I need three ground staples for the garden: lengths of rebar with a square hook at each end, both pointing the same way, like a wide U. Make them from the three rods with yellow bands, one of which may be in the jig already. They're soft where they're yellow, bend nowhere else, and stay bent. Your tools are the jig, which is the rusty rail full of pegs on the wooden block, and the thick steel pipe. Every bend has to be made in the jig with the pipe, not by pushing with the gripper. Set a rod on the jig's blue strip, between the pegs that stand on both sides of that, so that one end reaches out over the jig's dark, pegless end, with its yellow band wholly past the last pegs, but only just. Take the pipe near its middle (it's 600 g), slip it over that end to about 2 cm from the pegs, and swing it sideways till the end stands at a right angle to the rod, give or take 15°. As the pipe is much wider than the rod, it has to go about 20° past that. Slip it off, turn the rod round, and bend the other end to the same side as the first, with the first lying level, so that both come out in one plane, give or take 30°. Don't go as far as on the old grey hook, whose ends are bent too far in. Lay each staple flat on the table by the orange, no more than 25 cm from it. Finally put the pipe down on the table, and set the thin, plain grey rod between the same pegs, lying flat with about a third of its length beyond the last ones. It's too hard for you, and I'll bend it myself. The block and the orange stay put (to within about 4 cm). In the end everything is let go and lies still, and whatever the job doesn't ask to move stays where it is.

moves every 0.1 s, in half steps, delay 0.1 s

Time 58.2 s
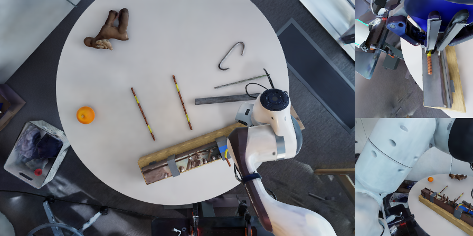C598 R572737200517587453530450419008e567621126

R502526501
R501520502
R501516504
R501516504
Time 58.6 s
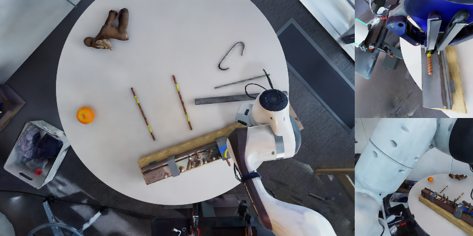C598 R572738200517587453530450419008e567621127

R501516504
R501514502
R501510502
hold
